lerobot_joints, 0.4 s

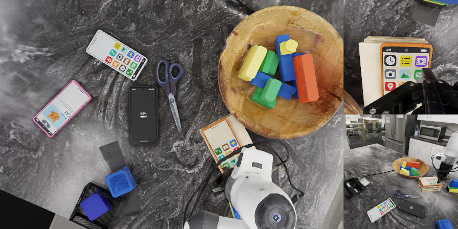R joints 10 -26 -9 -155 -1 131 -43, 383 19 94, 2 6 -100, -69 72 3, 0. Camera 499 204 972, -1 -1 -100, 25 -97 0
{"j1.pos": 9.6, "j2.pos": -25.7, "j3.pos": -8.6, "j4.pos": -154.6, "j5.pos": -0.6, "j6.pos": 131.0, "j7.pos": -42.6, "grip.pos": 0}

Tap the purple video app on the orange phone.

{"j1.pos": 7.9, "j2.pos": -25.2, "j3.pos": -7.3, "j4.pos": -153.4, "j5.pos": -3.3, "j6.pos": 128.4, "j7.pos": -39.9, "grip.pos": 0}
